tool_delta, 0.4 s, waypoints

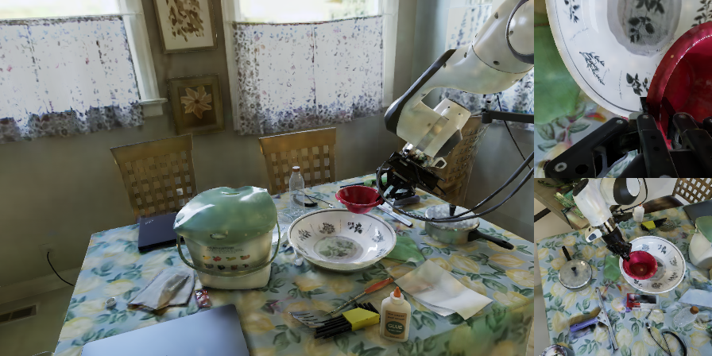R 324 469 944, -45 86 25, -76 -51 40, 13. Camera 629, -3 37 93, 100 7 0

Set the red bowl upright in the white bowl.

R566512536501518474487
